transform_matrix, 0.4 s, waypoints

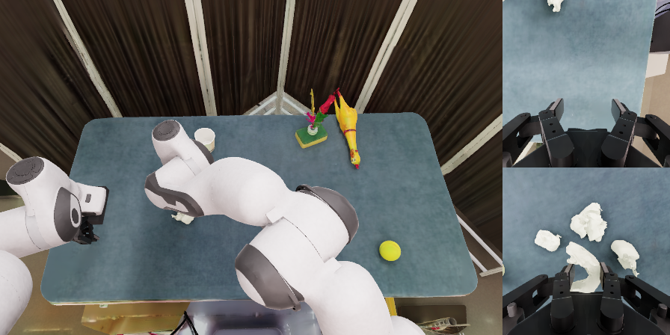R 515 182 96, 0 0 -100, -94 33 0, 35. L 354 412 194, 0 0 -100, -100 -2 0, 66. Camera 58 -17 1074, 47 -1 -88, -1 -100 0
right matrix: -0.335 -0.942 0.003 0.515 -0.942 0.335 -0.004 0.182 0.002 -0.004 -1.000 0.096; gripper: 0.035
left matrix: 0.015 -1.000 -0.004 0.354 -1.000 -0.015 -0.002 0.412 0.002 0.004 -1.000 0.194; gripper: 0.066

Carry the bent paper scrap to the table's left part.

right matrix: -0.336 -0.942 0.004 0.515 -0.942 0.336 -0.007 0.212 0.005 -0.006 -1.000 0.066; gripper: 0.000
left matrix: 0.015 -1.000 0.000 0.354 -1.000 -0.015 -0.003 0.413 0.003 0.000 -1.000 0.195
